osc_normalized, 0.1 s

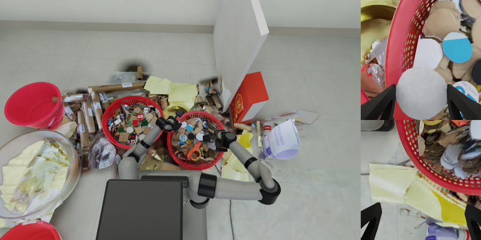R 295 -303 408, 1 0 -100, 100 1 1, 89. L 491 -47 303, 42 -38 -83, -68 -74 0, 52. Camera -131 -49 1504, 48 -1 -88, 0 -100 2

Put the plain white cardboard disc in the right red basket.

[0.000, 0.000, 0.000, 0.000, 0.000, 0.000, -0.98, 0.006, -0.052, -0.024, 0.000, 0.006, -0.001, 0.12]
